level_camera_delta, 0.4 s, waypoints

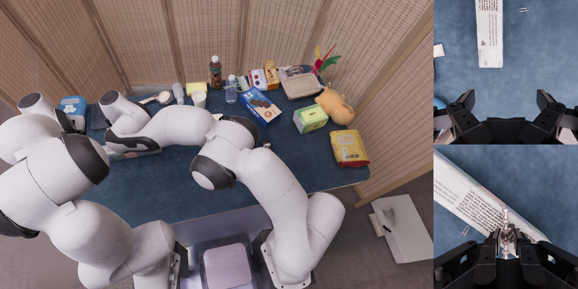R -369 1009 531, 0 100 1, 65 -1 76, 20. L -569 937 464, 0 100 -1, 20 -1 -98, 85. Camera 1101, -2 89 46, 100 2 0

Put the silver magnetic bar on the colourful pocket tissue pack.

R501496498499500500511 L500500500500499500499
